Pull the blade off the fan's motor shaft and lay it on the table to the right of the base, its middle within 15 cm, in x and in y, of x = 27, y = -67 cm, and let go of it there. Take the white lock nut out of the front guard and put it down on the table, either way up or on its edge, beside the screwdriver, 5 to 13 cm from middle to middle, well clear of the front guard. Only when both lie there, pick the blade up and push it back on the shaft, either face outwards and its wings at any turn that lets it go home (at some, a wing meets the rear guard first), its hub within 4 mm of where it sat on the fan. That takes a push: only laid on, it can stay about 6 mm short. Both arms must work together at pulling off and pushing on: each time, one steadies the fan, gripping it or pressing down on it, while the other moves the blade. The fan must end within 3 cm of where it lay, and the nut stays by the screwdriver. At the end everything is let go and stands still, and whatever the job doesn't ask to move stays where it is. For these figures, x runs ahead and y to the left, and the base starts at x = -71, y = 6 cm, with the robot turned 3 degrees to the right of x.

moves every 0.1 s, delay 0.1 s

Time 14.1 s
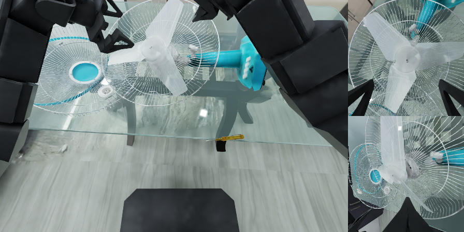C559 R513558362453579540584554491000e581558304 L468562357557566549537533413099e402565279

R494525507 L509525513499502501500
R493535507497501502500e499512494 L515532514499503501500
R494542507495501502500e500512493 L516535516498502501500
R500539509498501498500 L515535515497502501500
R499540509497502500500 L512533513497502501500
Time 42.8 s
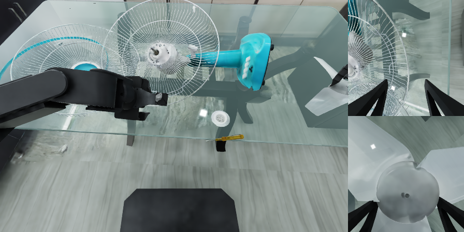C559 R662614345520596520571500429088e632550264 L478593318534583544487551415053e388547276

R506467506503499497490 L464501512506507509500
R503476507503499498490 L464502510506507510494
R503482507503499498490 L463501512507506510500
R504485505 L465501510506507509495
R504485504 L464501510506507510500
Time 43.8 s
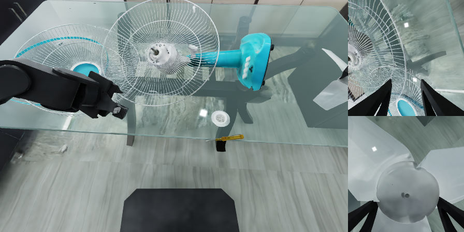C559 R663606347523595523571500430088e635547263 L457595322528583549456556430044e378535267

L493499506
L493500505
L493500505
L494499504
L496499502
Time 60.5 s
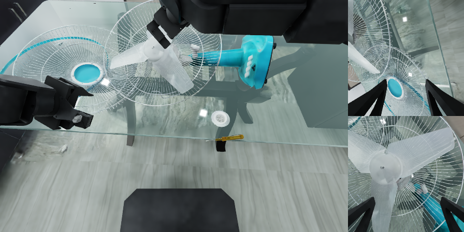C559 R500564363487576563571463559099e578517314 L441587311524583551462556426059e369523248

done
